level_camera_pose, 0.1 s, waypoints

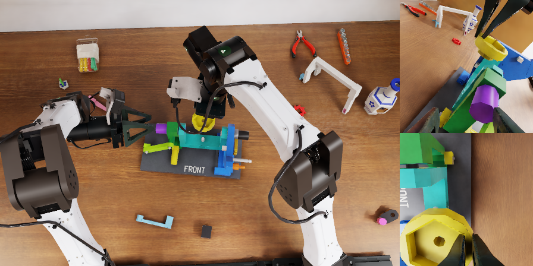R 17 748 354, -17 99 3, 9 -1 100, 7. L -126 779 331, 98 14 17, 21 -49 -84, 45. Camera 906, 1 93 36, 100 -1 0
R504687339483599503509499600007 L468695333598514517521451416045

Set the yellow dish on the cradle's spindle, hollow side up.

R503690334481598505511497599000 L469695333598514516521451416044
